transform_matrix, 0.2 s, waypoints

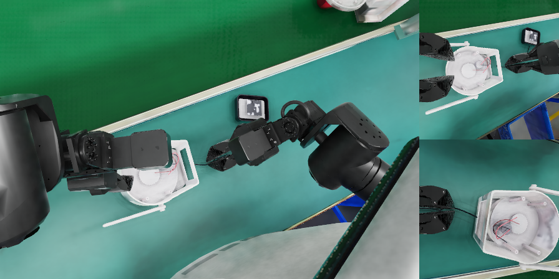R 193 -172 38, -2 42 -91, 100 4 0, 1. L 241 21 152, -15 -45 -88, -95 32 0, 25. Camera 203 130 849, 4 -37 -93, -39 -86 32
right matrix: -0.038 0.999 -0.018 0.193 0.909 0.042 0.416 -0.172 0.416 -0.001 -0.909 0.038; gripper: 0.001
left matrix: -0.281 -0.948 -0.152 0.241 -0.831 0.320 -0.454 0.021 0.479 -0.001 -0.878 0.152; gripper: 0.025

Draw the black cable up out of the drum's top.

right matrix: -0.029 0.999 -0.028 0.196 0.766 0.040 0.642 -0.136 0.642 -0.003 -0.766 0.039; gripper: 0.000
left matrix: -0.340 -0.927 -0.160 0.225 -0.841 0.376 -0.389 -0.031 0.421 0.002 -0.907 0.126; gripper: 0.021
